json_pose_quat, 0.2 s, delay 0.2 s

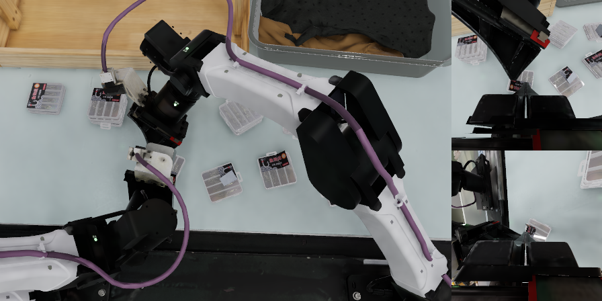R 240 141 66, -41 64 -65, 83 -3 -56, 0. L 210 120 46, 90 -18 -40, -22 -98 -5, 0. Camera 0 -1 708, 36 1 -93, 1 -100 -1
{"right": {"position": [0.240, 0.141, 0.066], "rotation": [0.416, -0.717, -0.559, -0.035], "gripper": 0.000}, "left": {"position": [0.210, 0.120, 0.046], "rotation": [0.039, 0.829, -0.105, 0.549], "gripper": 0.000}}

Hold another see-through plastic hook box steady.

{"right": {"position": [0.235, 0.143, 0.057], "rotation": [0.413, -0.716, -0.562, -0.032]}, "left": {"position": [0.207, 0.122, 0.042], "rotation": [0.031, 0.830, -0.117, 0.545]}}
